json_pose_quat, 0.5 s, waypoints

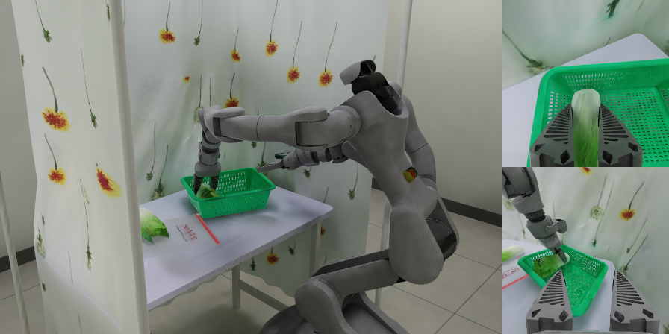R 446 -165 191, 93 -7 -37, -1 -99 17, 119. L 675 -32 57, 35 -21 -91, -58 -81 -4, 62. Camera -590 1395 857, 55 -76 -34, -81 -58 0
{"right": {"position": [0.446, -0.165, 0.191], "rotation": [0.072, 0.826, 0.045, 0.557], "gripper": 0.119}, "left": {"position": [0.675, -0.032, 0.057], "rotation": [0.047, 0.930, -0.303, 0.203], "gripper": 0.062}}

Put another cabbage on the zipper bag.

{"right": {"position": [0.446, -0.166, 0.191], "rotation": [0.071, 0.827, 0.045, 0.557]}, "left": {"position": [0.664, -0.025, 0.212], "rotation": [0.124, 0.923, -0.225, 0.285], "gripper": 0.057}}
